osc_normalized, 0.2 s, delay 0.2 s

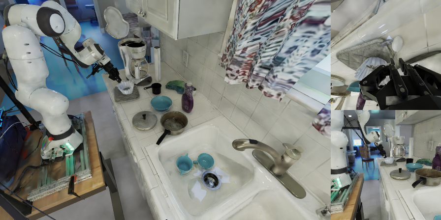R 398 371 58, 41 -23 -88, 48 88 0, 17. Camera 276 -752 739, 31 66 -68, 91 -42 0

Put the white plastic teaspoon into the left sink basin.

[0.001, -0.002, -0.009, 0.000, 0.000, 0.000, 0.60]
